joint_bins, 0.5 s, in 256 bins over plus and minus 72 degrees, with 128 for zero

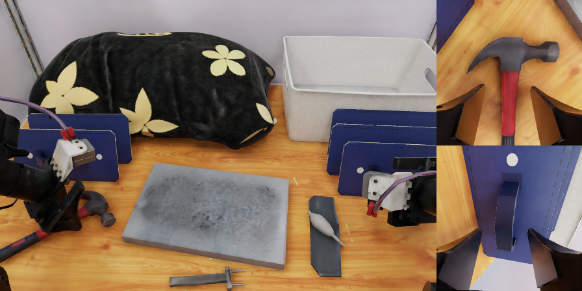R joints -25 58 12 6 -33 -106, 281 -369 72, 81 21 -54, 56 -1 83, 66. L joints 13 74 29 -26 32 56, 228 289 24, 38 -46 -80, -76 -65 2, 66. Camera -155 -23 549, 75 4 -67, 3 -100 -2

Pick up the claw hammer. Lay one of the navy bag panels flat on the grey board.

128 127 129 127 128 128 0 127 128 128 128 128 128 0
